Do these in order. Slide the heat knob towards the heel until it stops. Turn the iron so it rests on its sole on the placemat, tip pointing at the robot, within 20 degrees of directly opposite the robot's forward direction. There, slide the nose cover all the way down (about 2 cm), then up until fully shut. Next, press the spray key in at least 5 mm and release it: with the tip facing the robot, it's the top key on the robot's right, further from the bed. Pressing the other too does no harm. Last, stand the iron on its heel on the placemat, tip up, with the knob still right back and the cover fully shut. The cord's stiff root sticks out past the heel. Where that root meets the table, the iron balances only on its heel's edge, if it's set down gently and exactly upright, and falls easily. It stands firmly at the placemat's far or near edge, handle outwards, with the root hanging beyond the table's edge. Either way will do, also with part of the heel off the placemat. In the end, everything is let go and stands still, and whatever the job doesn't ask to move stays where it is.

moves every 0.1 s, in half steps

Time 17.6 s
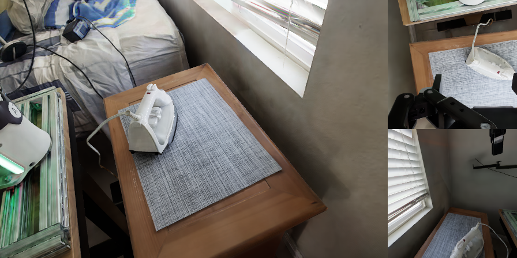C548 R442517348489598482473515595088e340451316

R512544514502506507460
R524586527505512513460
R534626540505518518460
R540644545507522522460
R544650546505524524460
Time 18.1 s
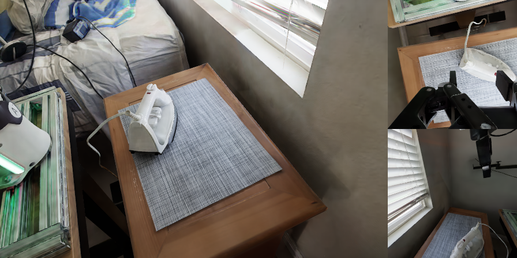C548 R446534353481597485478511597049e350445320

R546646545507526525460
R547644544507528525460
R548644542507528525466
R550644543507528525475
R554642545507526525485
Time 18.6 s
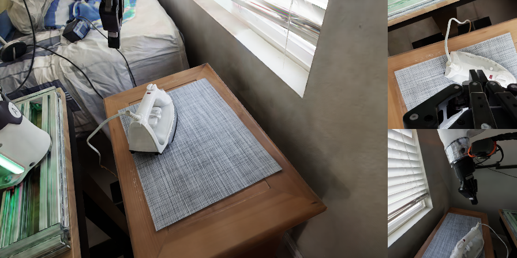C548 R452562361467594492491505599003e379437330

R557640547505526527495
R560642547505526527500
R561644549504526525500
R563648547505526524500
R563650547505526524500
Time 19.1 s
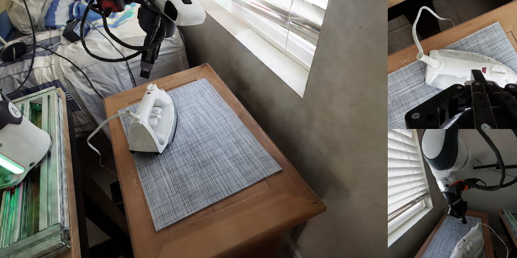C548 R459588370453588500504502600000e413442341

R563650547507526525500
R557630542505522521500
R552608535506518517500
R541568527506512511500
R532534519506508505500
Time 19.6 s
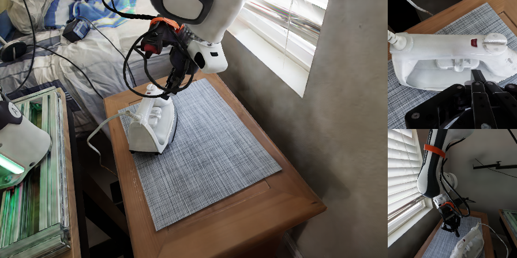C548 R465609375444582507515502599000e436456348

R523508513506504503500
R517494511506504500500
R512490508506502500500
R509490505504502501500
R506490503
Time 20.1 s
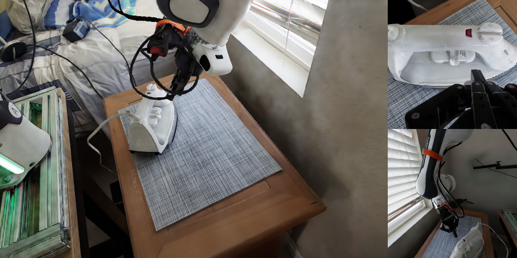C548 R467610376444582508516501599000e439458349

R503492503
R499494501
R497496503
R496498502
hold
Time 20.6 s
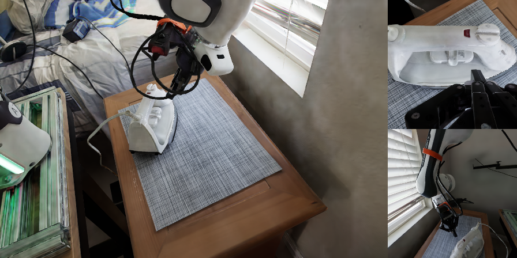C548 R468609377443582509516500599000e439458348

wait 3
R486518501
R470538503
R458558504500502500500
R449574505
R459570503
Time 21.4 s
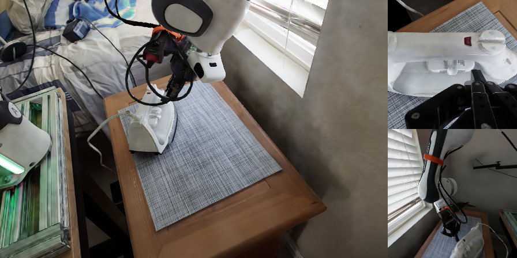C548 R462615378442581510517500598000e440460349

R469556501
R480544501
R486536501
R488528492
R490522485
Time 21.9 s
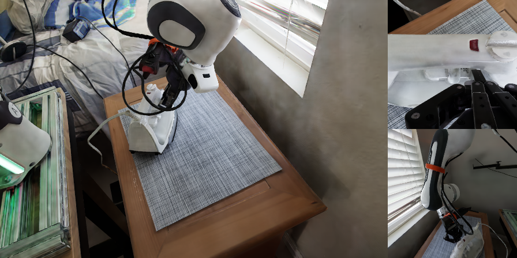C548 R458620378442581510518500598000e443463350

R491516475
R493514466
R494512459
R495510452
R494508451
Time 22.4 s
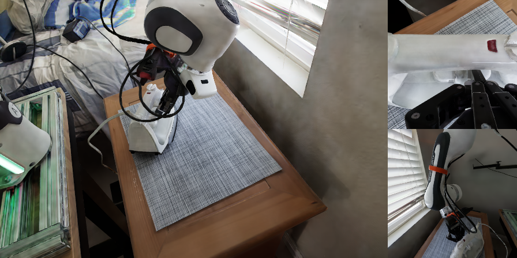C548 R457621375442580511518499598000e443463349

R492506447498500493500
R494504456497498494500
R493502466497498494500
R496502475497498494500
R495502479497498494500
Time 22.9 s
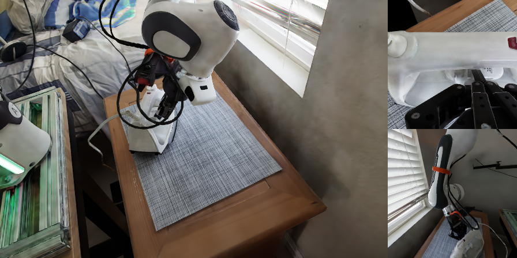C548 R457622371442580512518499598000e444462347

R496502480497498494500
R496502480497498494500
R508486483
R519472488
R541438491497500497500
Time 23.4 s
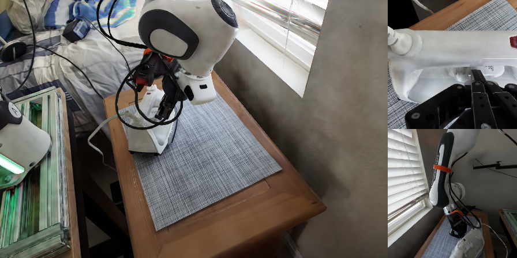C548 R458620369444582512519499598000e442460347

R558408496496502499500
R544406503491516497525
R529414507486530495525
R502434507481540494522
R481450509480546492512
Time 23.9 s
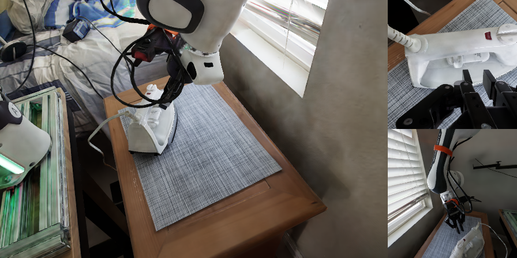C548 R465607368449585514532503595024e433452344

R474458511481550491500
R474462514481550488500
R476462514480552487500
R476462514480552487500
R479466514480552487500
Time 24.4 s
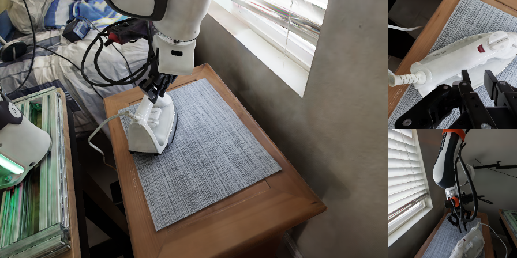C548 R461602368460590517559511580025e422445342

R482472513483552487500
R485478513483552487537
R486484512483552487537
R488486513483552487534
R489490515483552487525
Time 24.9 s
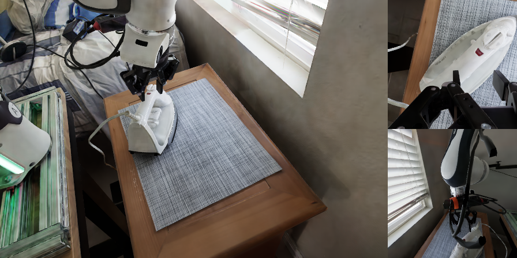C548 R458599368474595517582513556052e412441341

R489490515484552488515
R489492517484552488506
R491494519484552488500
R491494519484552488500
R491496519484550488500
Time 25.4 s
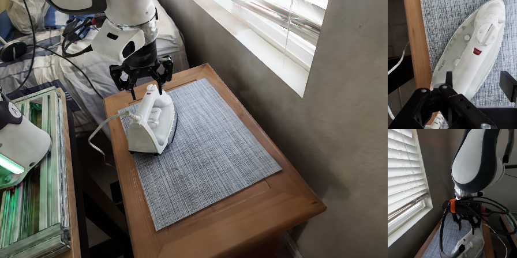C548 R456600368486598512596510526063e406439341

R491496519484550488500
R492496517483548487500
R492496517483548487500
R492496517483550487500
R491496516484550488500
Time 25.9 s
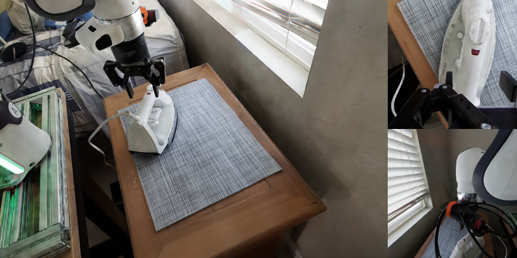C548 R454600368496600503600504495063e404438341

R495496517490536490500
R499494516495522493500
R505494513498512496500
R509494511500506497500
R509494511
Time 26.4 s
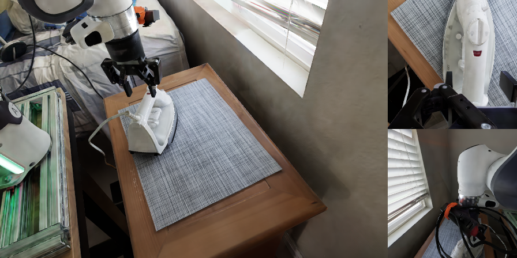C548 R452600368499600500599501484063e403438341

R509494511
R507496510
R506498508
R506498505
R506500503
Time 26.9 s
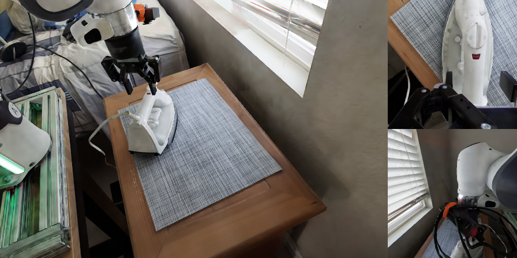C548 R453599370500600500599500483063e402438341

R506500500
hold
hold
hold
hold
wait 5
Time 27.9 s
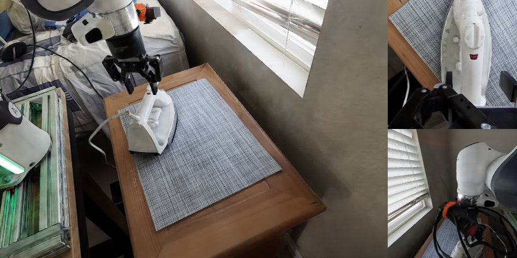C548 R453599370500600500598500482063e403438341

hold
hold
R500532500
R500562500
R501570501
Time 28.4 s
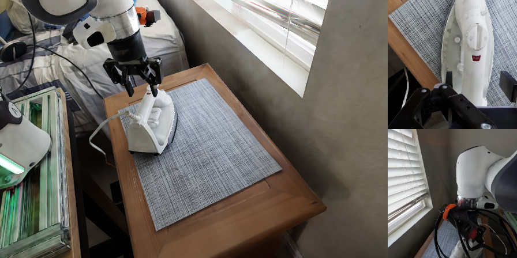C548 R453602370500600499599500484063e406439343

R503568500
R506558500
R509536503501506499460
R507520504500506497460
R507508504501504496460
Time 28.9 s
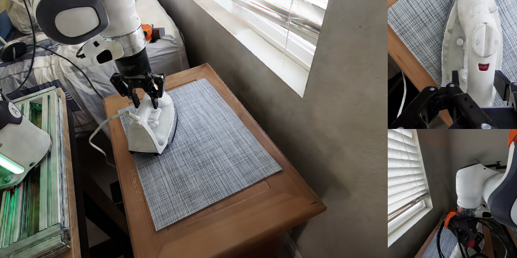C548 R453611369498600499599502483044e417444348

R507502504501504496460
R504500504501504496461
R503500503501504496465
R503500503501504496465
R503500503501502496465
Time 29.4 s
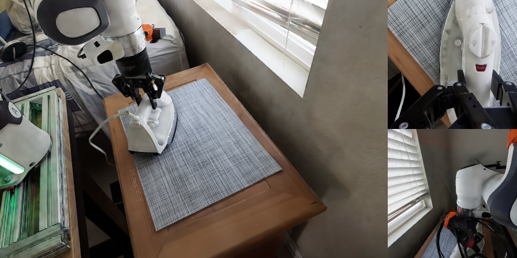C548 R453611369499600499598501483036e418444348

hold
R503500503
hold
hold
R503472503
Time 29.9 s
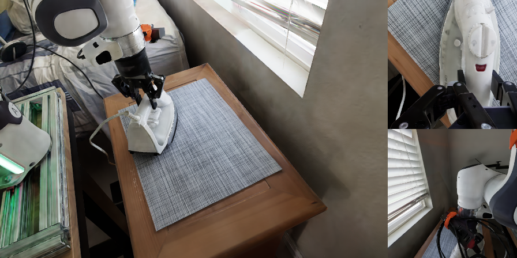C548 R453611369500600500598500482036e417444348

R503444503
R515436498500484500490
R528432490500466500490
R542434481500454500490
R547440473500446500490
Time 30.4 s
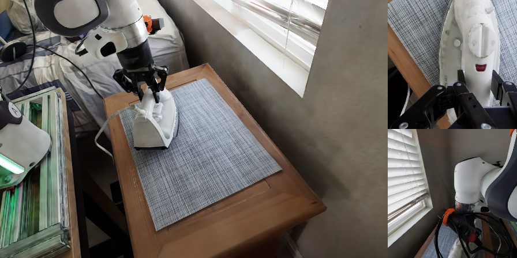C548 R457606370501600500600499496036e413442345

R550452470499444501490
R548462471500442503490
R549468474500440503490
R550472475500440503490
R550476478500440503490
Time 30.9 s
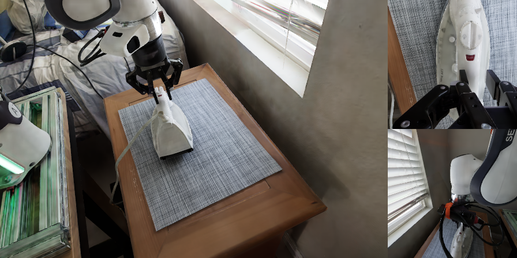C548 R467602366503600501595497530025e413441342

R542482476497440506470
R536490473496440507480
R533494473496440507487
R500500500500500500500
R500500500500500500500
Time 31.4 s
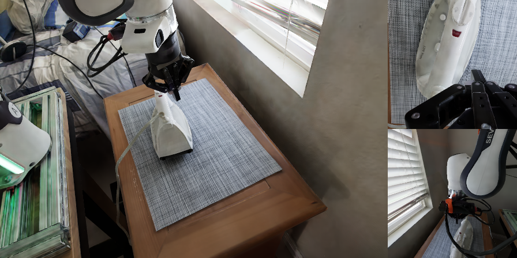C548 R476600363505600501585495552000e414442341

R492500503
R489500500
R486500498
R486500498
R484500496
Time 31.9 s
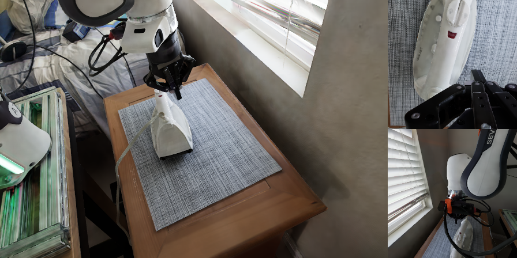C548 R476600364506600502586494551000e415442341

R470498500499508507540
R455498502497520509540
R446494502498528511540
R446490502497528509540
R452486502497524509540
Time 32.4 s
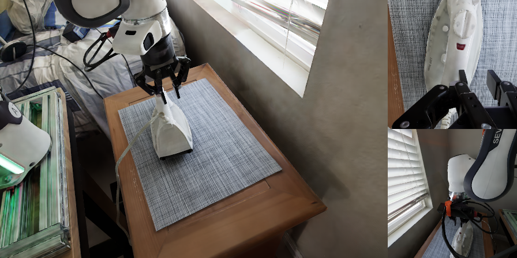C548 R471602365503600500591497540037e414442342

R462484500499518507530
R466482498499514507521
R469482498500514506512
R466482498500516506500
R465482500499516507500
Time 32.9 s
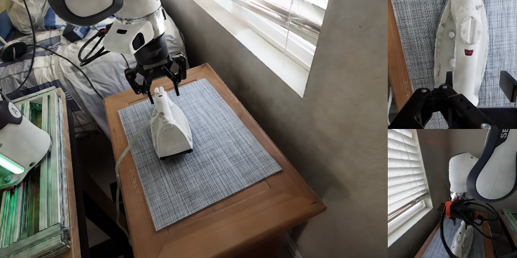C548 R467601365501600500595499532063e412441341

R463482501499516507500
R469484501499512504500
R476484499499508504500
R480486498500506503500
R483486498
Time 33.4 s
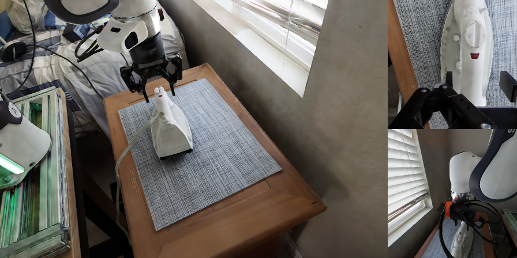C548 R465601365500600499596500526063e410440341

R486486498
R486486498
R487488499
R490490499
R494494500
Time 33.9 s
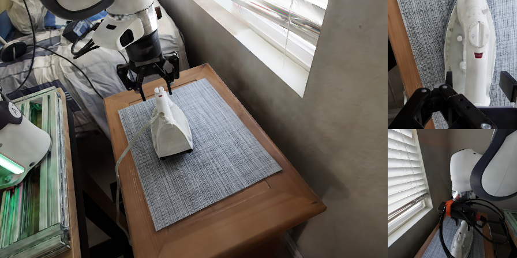C548 R463599365499600499597501524063e407439341

hold
hold
hold
R501504499
R501504499
